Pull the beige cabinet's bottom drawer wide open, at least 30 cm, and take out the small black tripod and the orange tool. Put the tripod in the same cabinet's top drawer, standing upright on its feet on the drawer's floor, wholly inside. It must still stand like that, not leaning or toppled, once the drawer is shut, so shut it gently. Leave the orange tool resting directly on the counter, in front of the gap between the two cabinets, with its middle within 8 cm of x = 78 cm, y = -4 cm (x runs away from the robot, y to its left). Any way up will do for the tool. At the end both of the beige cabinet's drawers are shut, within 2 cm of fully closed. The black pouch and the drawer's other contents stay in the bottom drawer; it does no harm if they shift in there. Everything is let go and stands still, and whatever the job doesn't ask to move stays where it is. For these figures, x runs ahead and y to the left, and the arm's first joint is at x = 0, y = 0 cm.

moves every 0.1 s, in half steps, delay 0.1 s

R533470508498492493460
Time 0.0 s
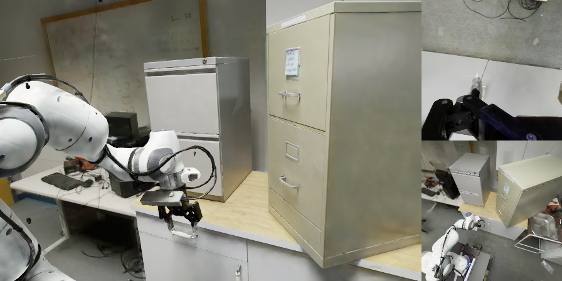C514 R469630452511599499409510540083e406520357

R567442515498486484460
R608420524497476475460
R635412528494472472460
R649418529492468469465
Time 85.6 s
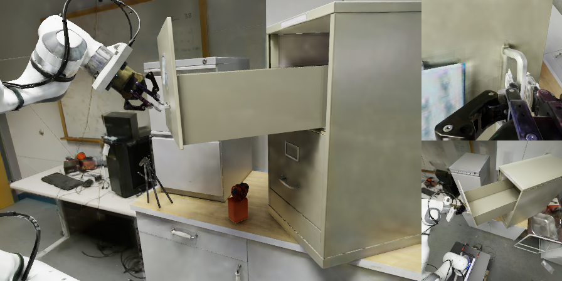C514 R462525455572566518436575482012e388527335

R480478497501504503540
R465466495503504503540
R458448497504504501538
R443440515506502502530
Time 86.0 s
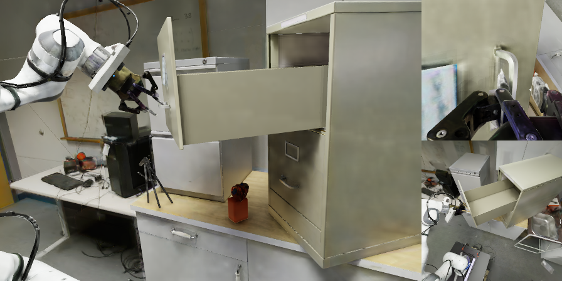C514 R459526453571568517435573482034e388528335

R435438531509500504522
R427454562512496509514
R426470587515496512506
R428492616516494519500
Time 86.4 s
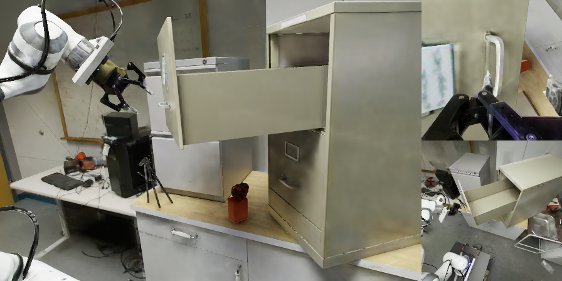C514 R449521455570569521434573482060e387528335

R430510638519494522500
R440526652520492527500
R445536661523490530500
R453546662524490533500
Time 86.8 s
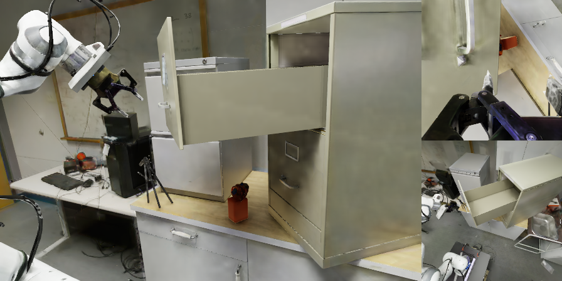C514 R438527470561574528427566483060e389525342

R460552660523490535500
R466558656523490535500
R471564654522490536500
R475572649522490536500
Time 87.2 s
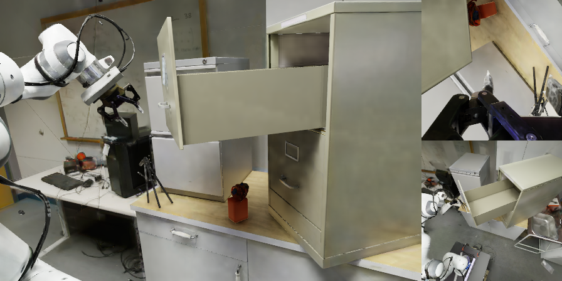C514 R431539490546580538418555483060e395522350

R479576646524492537500
R479580644524492537500
R478580641526492538500
R478580641526494538500
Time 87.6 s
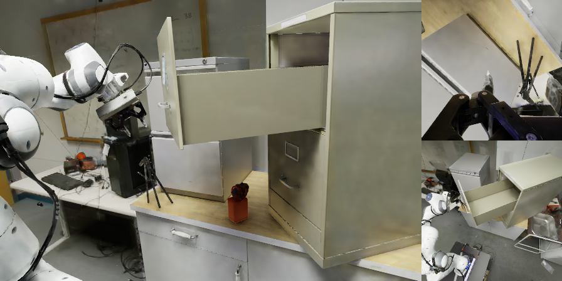C514 R427553509528583548410541482060e401520360

R479580640526494538500
R479582640527494536500
R478582641529494537500
R478582641528492534500
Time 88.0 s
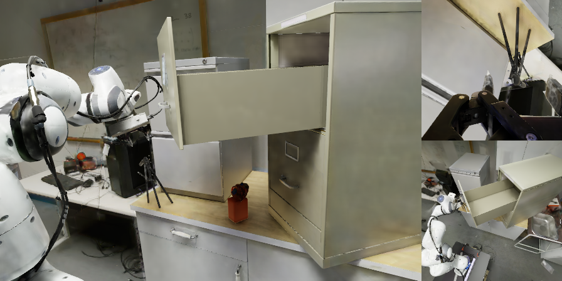C514 R423568527510581558405525482060e407520371

R480582642528490534500
R482582643528490532500
R483582645526492532500
R484576642524492526500
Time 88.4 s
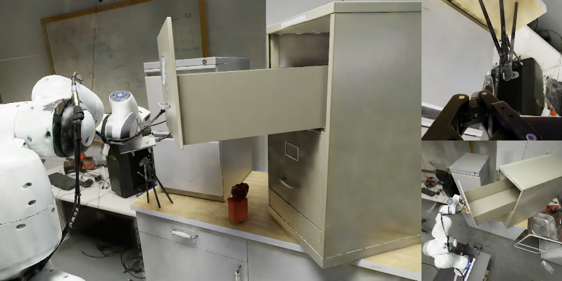C514 R418584543494574567402509481060e413523385

R484568644523492524500
R491534614518494515500
R501506586514498509500
R511480560510500506500
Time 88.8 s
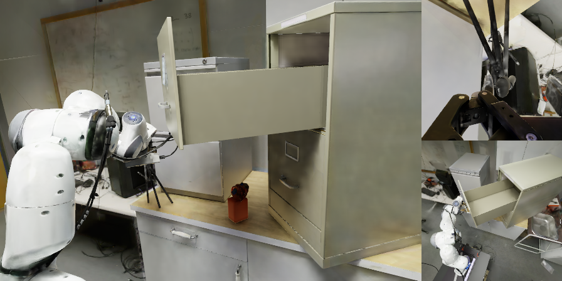C514 R414598556484569571402501478060e418529399

R513466545511500504500
R510466536509500504500
R509472533509500504500
R511480528507500503500
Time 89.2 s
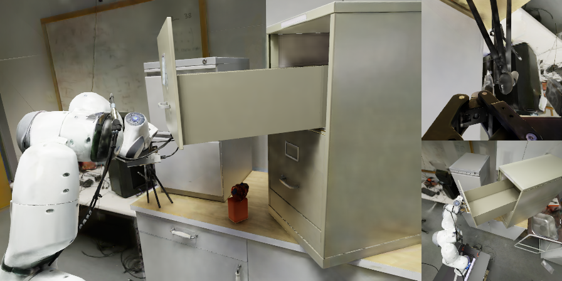C514 R415597559483567573402500478060e420531401

R511490521
R508498514
R502500507
hold
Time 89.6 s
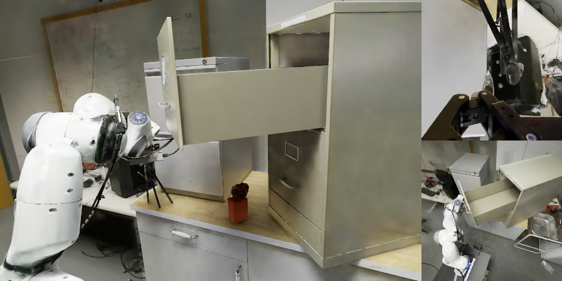C514 R416595563483565574402499478060e421532403

R496498499
R498498495
R500500496
R500500494
